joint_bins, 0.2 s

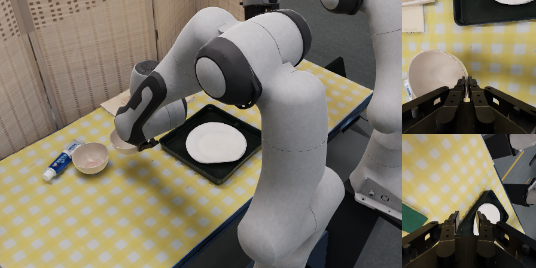R joints -10 33 -6 -83 17 84 67, 563 -323 214, -44 37 -82, -62 53 57, 30. L joints -2 10 0 -139 6 163 35, 547 229 125, 24 2 -97, -97 -3 -24, 4. Camera -222 719 1008, 52 -51 -68, -70 -72 0

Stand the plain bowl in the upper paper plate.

128 130 128 131 128 127 128 92 129 128 127 128 128 128 128 0
